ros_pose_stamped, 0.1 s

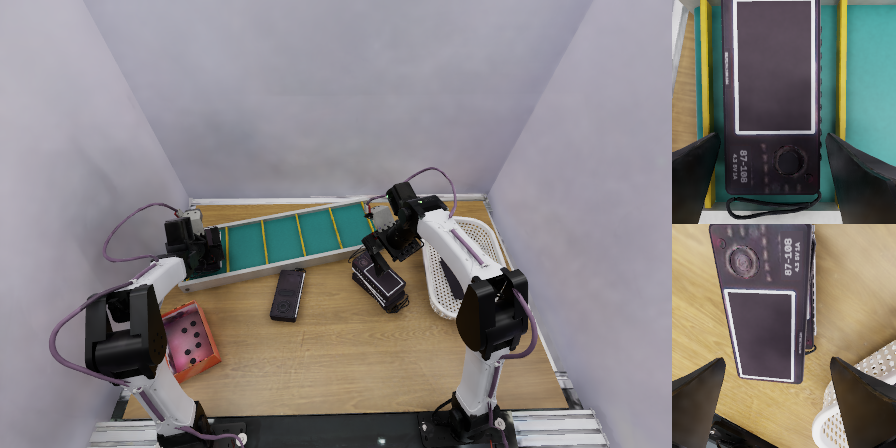R 376 -173 143, 17 30 -94, 58 -80 -15, 86. L 483 376 76, 73 14 -67, 18 -98 -1, 86. Camera -66 -8 887, 62 -3 -78, -5 -100 -1
right_pose: {position: {x: 0.3762, y: -0.1728, z: 0.1428}, orientation: {x: -0.941, y: -0.290, z: -0.129, w: 0.121}}
right_gripper: {position: 0.0857}
left_pose: {position: {x: 0.4828, y: 0.3765, z: 0.0758}, orientation: {x: -0.910, y: -0.083, z: -0.403, w: 0.041}}
left_gripper: {position: 0.0860}

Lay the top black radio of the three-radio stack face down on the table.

right_pose: {position: {x: 0.3760, y: -0.1729, z: 0.1428}, orientation: {x: -0.941, y: -0.289, z: -0.129, w: 0.121}}
right_gripper: {position: 0.0862}
left_pose: {position: {x: 0.4827, y: 0.3712, z: 0.1471}, orientation: {x: -0.903, y: -0.087, z: -0.420, w: 0.026}}
left_gripper: {position: 0.0862}
